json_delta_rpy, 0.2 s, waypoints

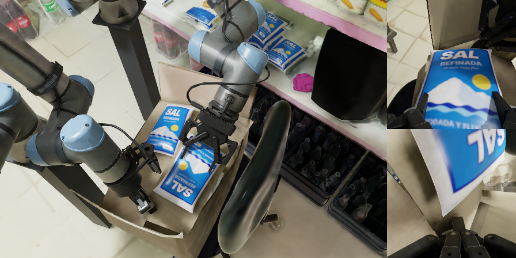R 439 -394 379, 35 -9 -93, 72 -61 33, 0. L 520 -263 429, -28 -69 -67, -95 13 27, 73. Camera 714 -615 1222, -25 48 -84, 94 33 -9

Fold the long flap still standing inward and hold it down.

{"right": {"position": {"x": -1.3, "y": -0.2, "z": -1.7}, "rotation": {"roll": 0.0, "pitch": 0.5, "yaw": -0.2}}, "left": {"position": {"x": -16.3, "y": 4.6, "z": -43.9}, "rotation": {"roll": -0.2, "pitch": 0.4, "yaw": 0.3}, "grip": 0.44}}
